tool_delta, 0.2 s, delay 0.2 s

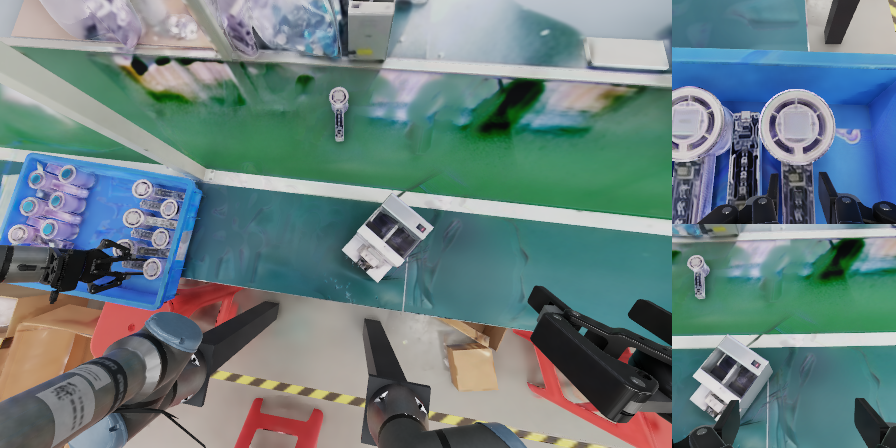R 222 237 -41, 6 88 47, 99 0 -14, 88. L -596 604 -30, 43 90 -7, -14 -1 -99, 34. Camera 654, -6 99 14, 100 7 0

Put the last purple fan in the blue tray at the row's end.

R500500500500500500501 L530519437500500500516
